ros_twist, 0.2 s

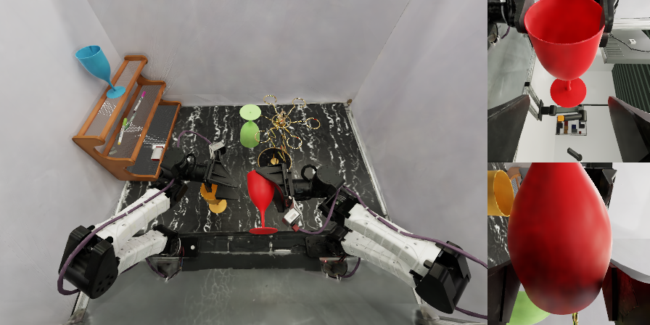R 152 -26 284, -2 100 0, 0 0 100, 82. L 121 48 287, -15 -99 -1, 0 -1 100, 88. Camera -126 8 851, 51 2 -86, 0 -100 -3

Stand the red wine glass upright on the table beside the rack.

right_twist: {linear: {x: 0.002, y: 0.001, z: 0.004}, angular: {x: 0.00, y: 0.00, z: 0.00}}
right_gripper: {position: 0.062}
left_twist: {linear: {x: 0.001, y: 0.001, z: -0.002}, angular: {x: 0.01, y: 0.02, z: 0.00}}
left_gripper: {position: 0.088}
